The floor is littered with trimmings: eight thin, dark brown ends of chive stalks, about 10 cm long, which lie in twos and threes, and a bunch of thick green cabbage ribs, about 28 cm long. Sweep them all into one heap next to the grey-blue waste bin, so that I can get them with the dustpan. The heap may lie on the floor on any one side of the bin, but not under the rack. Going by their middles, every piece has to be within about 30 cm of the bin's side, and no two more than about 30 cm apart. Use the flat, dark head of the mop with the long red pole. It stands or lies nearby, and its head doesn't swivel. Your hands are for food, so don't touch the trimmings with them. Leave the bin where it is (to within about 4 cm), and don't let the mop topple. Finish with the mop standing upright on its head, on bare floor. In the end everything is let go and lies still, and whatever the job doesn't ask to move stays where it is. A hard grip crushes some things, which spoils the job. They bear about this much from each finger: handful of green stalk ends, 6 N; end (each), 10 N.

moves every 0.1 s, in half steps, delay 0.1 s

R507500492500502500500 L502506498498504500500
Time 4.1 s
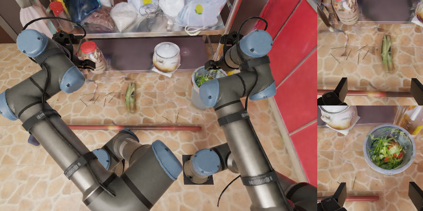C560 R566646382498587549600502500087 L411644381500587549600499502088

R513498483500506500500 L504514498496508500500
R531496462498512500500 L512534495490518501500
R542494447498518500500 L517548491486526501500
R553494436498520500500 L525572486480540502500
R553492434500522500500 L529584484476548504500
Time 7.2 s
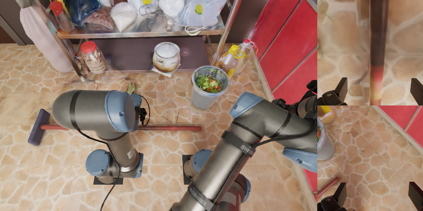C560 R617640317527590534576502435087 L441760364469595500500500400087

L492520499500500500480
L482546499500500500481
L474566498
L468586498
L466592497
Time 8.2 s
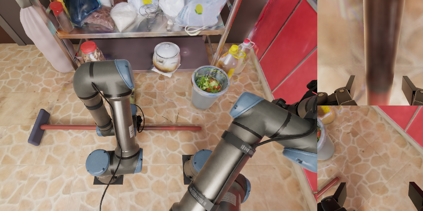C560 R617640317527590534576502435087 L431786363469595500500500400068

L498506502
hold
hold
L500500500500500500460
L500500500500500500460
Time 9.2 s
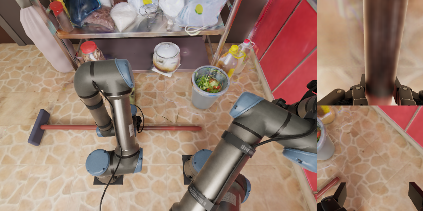C560 R617640317527590534576502435087 L431786363469595500500500400037

L500500500500500500464
L502488500498500498490
L502476500
L504444502501500492490
L504424500501500488490
L506394502501500482490
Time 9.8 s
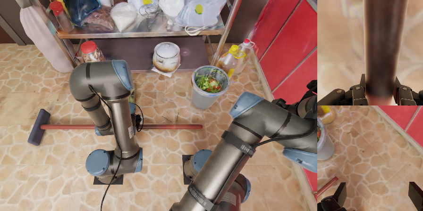C560 R617640317527590534576502435087 L432776363475597500500500400037

L504384502502500480490
L504376504502498480490
L502380506502498480490
L499376510502498480490
L497372512502498478490
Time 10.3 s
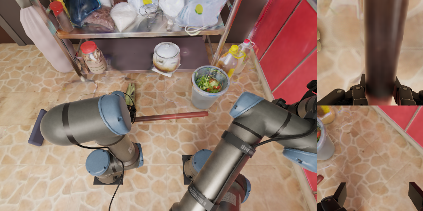C560 R617640317527590534576502435087 L432748364491600500501500400037

L495362518502498476490
L494356522502496476490
L490350527502496474490
L490350529502494472490
L485352537502492472490
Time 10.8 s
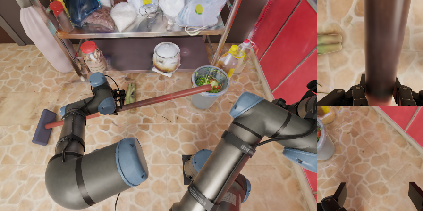C560 R617640317527590534576502435087 L431718368510599500504500400037

L483354541502490472490
L476356546502490470490
L472356548504488468490
L464360551504486468490
L458364553504484468490
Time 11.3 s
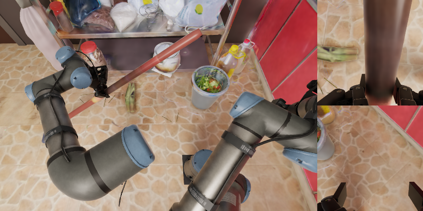C560 R617640317527590534576502435087 L424681380536593505515500401037

L444370552507484466490
L434372549507482464490
L415380542509480465490
L405388535509480463490
L390406520513480465490
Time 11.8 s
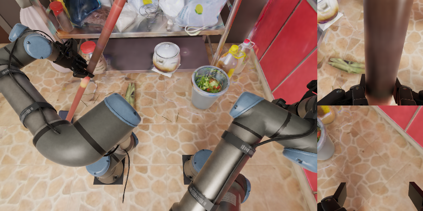C560 R617640317527590534576502435087 L409655389557580516528500404037

L387416509513482467490
L388438494510484471490
L395448486510486475490
L405466477510490479490
L412472475509490481490
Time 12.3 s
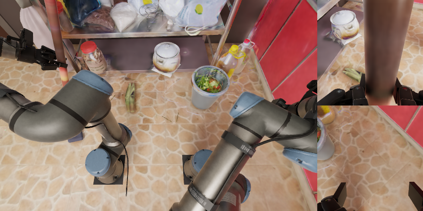C560 R617640317527590534576502435087 L384641388571563531540500408037

L422480474507494483490
L428484474507494485490
L436488475505496488490
L440492475505496488490
L446494476505496490490
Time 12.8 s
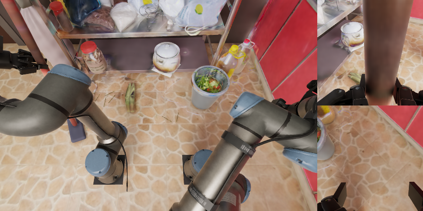C560 R617640317527590534576502435087 L366637382577552537544500410037

L450496476505498490490
L452496476505498492490
L450496476505498490490
L450494476505498490490
L452492476505498490490
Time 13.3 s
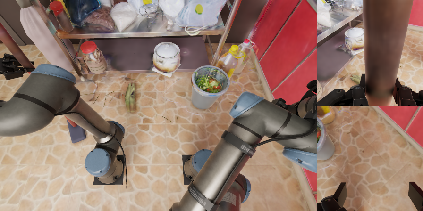C560 R617640317527590534576502435087 L355636376580544541545500411037

L454490476505500492490
L454488476505500492490
L461490481502500494490
L473492486502500494490
L488496493
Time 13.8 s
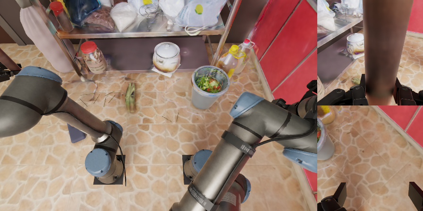C560 R617640317527590534576502435087 L347634372582540542546500411037

L494498498
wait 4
L500500500
L500502500
L500504500500500498490
L500506500
L500506500
L502506500
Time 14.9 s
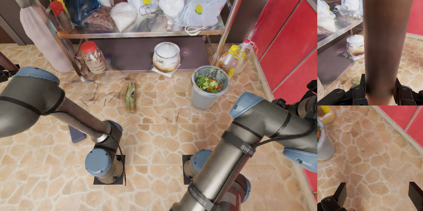C560 R617640317527590534576502435087 L346634372582538542545500411037

L500506500
L502504500
L500504500
L502504500
L500506500
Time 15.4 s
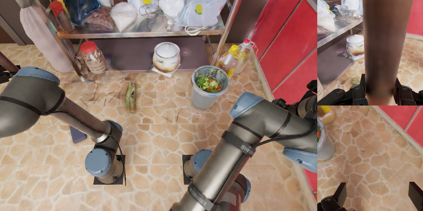C560 R617640317527590534576502435087 L346636372582538542545500411037

L502504500
L500506500
L500500500
hold
L500498500
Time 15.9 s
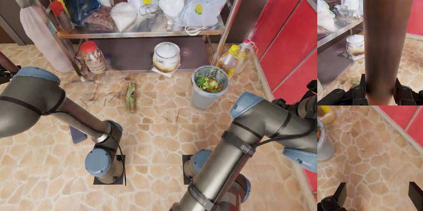C560 R617640317527590534576502435087 L346636371582538542545500411037

hold
hold
L502500500500500500540
L502500500500500500540
L500500500500496500540
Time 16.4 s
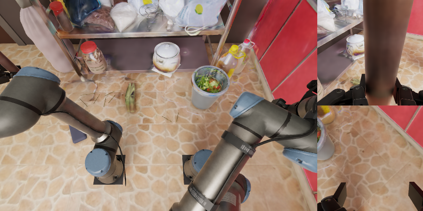C560 R617640317527590534576502435087 L347636371582538542546500411050

L500500500500494500539
L498502502500484500527
L498502504500476500516
L494506506500462500500
L492508505498454502500
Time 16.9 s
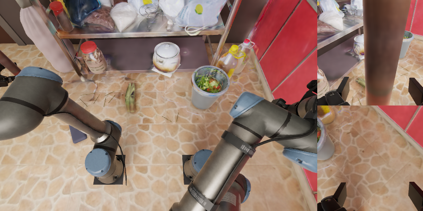C560 R617640317527590534576502435087 L346636372575538554558500419083

L490514503498448502500
L490514501498448502500
L490518501500448500500
L490520499500448500500
L490524499498448500500
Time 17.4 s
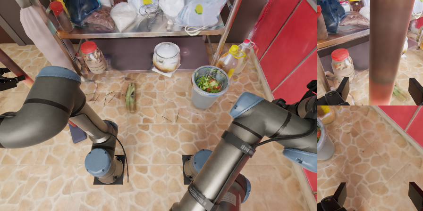C560 R617640317527590534576502435087 L344640373547539579586500450083

L490526499498448502500
L492526501498450502500
L494528502500450500500
L494526504500454500500
L494524504500458500500
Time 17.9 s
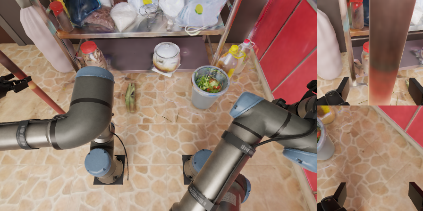C560 R617640317527590534576502435087 L342646373511540591599500488083

L494520506498466500500
L496518504498468500500
L496516504498472500500
L496514504500472500500
L494514506500474498500
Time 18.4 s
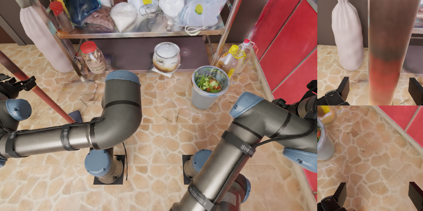C560 R617640317527590534576502435087 L340650374487541590599500514083

L496514506500474498500
L496514504500474500500
L494514504500472500500
L494514504498470500500
L492514503498468498500
